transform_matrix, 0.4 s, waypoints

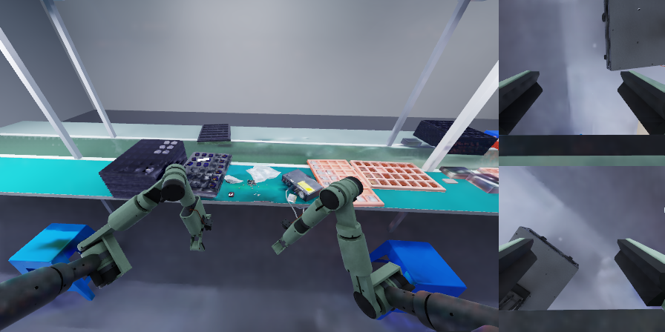R 467 -143 168, 23 19 -96, 60 -80 -1, 75. L 498 164 152, -2 -13 -99, -99 12 0, 75. Base. Camera 101 4 780, 82 -2 -57, -2 -100 1
right matrix: 0.763 0.605 0.228 0.467 0.575 -0.797 0.186 -0.143 0.293 -0.011 -0.956 0.168; gripper: 0.075
left matrix: -0.118 -0.993 -0.019 0.498 -0.984 0.119 -0.134 0.164 0.136 0.003 -0.991 0.152; gripper: 0.075
base: 0.000 0.000 0.000

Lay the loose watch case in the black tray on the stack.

right matrix: 0.763 0.605 0.229 0.467 0.575 -0.796 0.187 -0.143 0.295 -0.011 -0.955 0.168
left matrix: -0.116 -0.993 -0.018 0.498 -0.984 0.118 -0.135 0.164 0.136 0.002 -0.991 0.152
base: 0.019 -0.001 0.004
